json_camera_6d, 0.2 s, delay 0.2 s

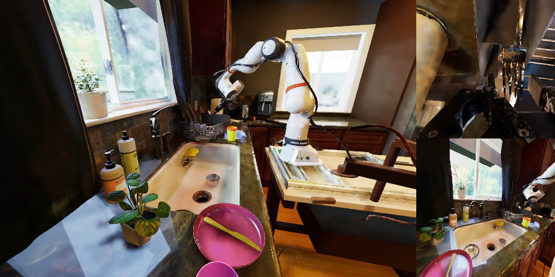R 78 -244 1381, -51 53 68, -57 39 -73, 48. Camera 377, 0 -95 -31
{"arm": {"position": [0.078, -0.244, 1.381], "rotation": [0.652, 0.751, -0.105, -0.566, 0.389, -0.727], "gripper": 0.048}}

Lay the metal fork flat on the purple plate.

{"arm": {"position": [0.078, -0.244, 1.381], "rotation": [0.654, 0.749, -0.100, -0.560, 0.391, -0.731], "gripper": 0.000}}
